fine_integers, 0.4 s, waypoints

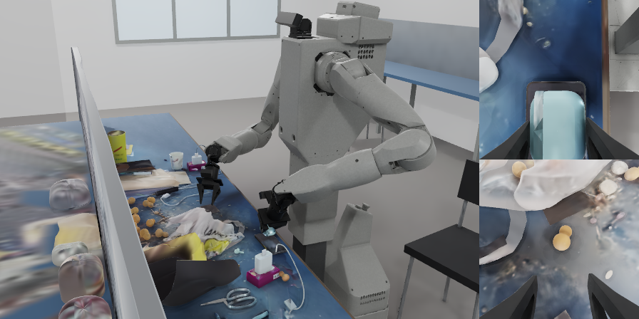R 503 33 71, 36 59 -72, 87 -50 2, 43. L 348 291 52, 2 -51 -86, -100 0 -2, 47. Camera 991 1684 879, -33 -88 -34, -93 36 0
50251,3284,7137,-22693,-13269,-9255,4334,34848,29129,5195,19288,-19295,5405,4657

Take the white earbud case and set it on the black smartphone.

50784,3954,5988,-22932,-13104,-8730,4318,34914,29043,3747,19236,-19221,5471,3414
